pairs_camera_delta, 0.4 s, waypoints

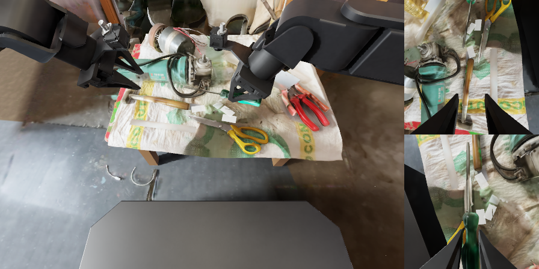R 72 -90 398, -37 35 86, 37 -80 48, 21. L -140 -118 381, 60 21 78, -11 98 -18, 33. Base. Camera 431, -1 -50 -87

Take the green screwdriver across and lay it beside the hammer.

R: position x=-39 y=+7 z=-2 rotation rx=-1.6 ry=-4.8 rz=-5.9 grip=-21 | L: position x=+25 y=+12 z=-16 rotation rx=+0.6 ry=+0.0 rz=-0.3 grip=+1 | base forward=+0 left=+0 turn_left=+0.0
